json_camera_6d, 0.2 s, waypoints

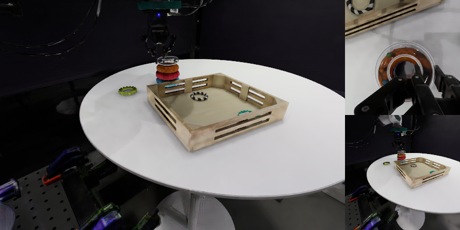R -48 -210 668, 5 98 20, -100 6 -6, 24. Camera 267, -1 -85 -52
{"arm": {"position": [-0.048, -0.210, 0.668], "rotation": [0.067, 0.200, -0.978, -0.997, 0.059, -0.056], "gripper": 0.024}}

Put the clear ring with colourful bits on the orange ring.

{"arm": {"position": [-0.050, -0.211, 0.676], "rotation": [0.059, 0.229, -0.972, -0.998, 0.037, -0.052], "gripper": 0.000}}
